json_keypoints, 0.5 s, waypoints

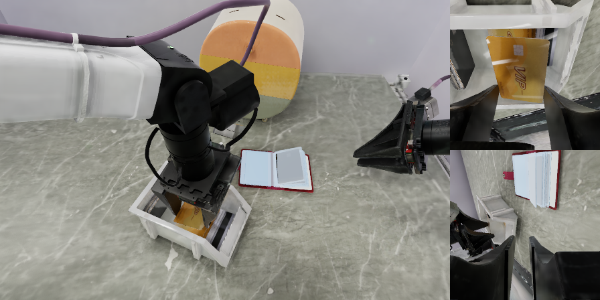R 319 -275 122, 44 72 -54, -9 -56 -82, 20. L 218 23 86, 10 -9 -99, -40 -91 5, 53. Camera -14 -20 501, 66 -1 -75, 1 -100 3
{"right": {"points": [265.9, -361.6, 186.4, 320.3, -264.2, 138.1, 316.8, -286.4, 105.4]}, "left": {"points": [206.2, 33.8, 204.5, 203.1, -10.5, 87.3, 232.5, 55.9, 83.9]}}

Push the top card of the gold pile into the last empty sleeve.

{"right": {"points": [266.4, -361.8, 186.7, 320.4, -264.0, 138.3, 316.7, -287.0, 104.8]}, "left": {"points": [204.5, 33.8, 208.8, 201.7, -9.5, 91.7, 229.6, 53.6, 88.1]}}
